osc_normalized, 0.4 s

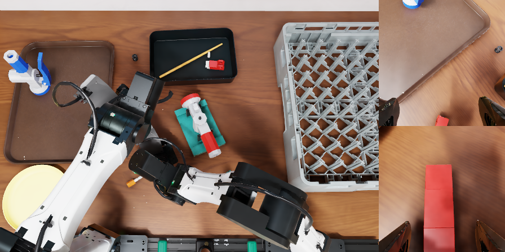R 278 160 17, 65 37 -66, 49 -87 -1, 53. L 323 232 208, 52 48 -71, 76 -63 14, 65. Camera 29 38 898, 34 1 -94, 1 -100 0

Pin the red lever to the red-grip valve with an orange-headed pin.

[0.000, 0.000, -0.003, 0.000, 0.000, 0.000, -0.19, 0.000, 0.000, 0.000, 0.000, 0.000, 0.000, -0.45]
